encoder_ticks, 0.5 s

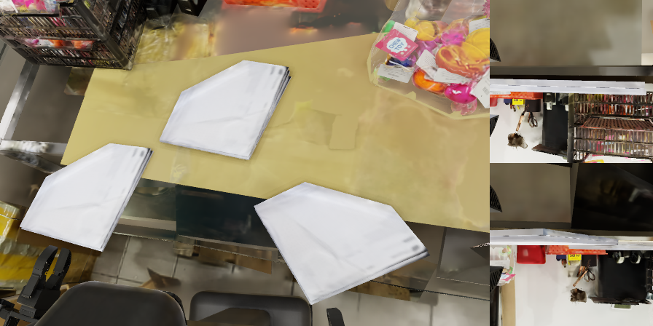R joints 86 -46 11 -125 64 28 -63, 92 -275 11, 98 19 -3, 3 1 100, 48. L joints 65 16 41 -109 115 38 -37, 193 437 10, 98 -17 -5, 5 -1 100, 47. Camera 160 -196 852, 32 16 -93, 6 -99 -15
3027,1524,2172,622,2777,2365,1337,48,2791,2232,2520,802,3354,2482,1629,47

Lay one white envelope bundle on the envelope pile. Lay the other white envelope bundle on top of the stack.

2955,1532,2188,624,2782,2358,1375,47,2745,2277,2469,825,3363,2437,1622,47
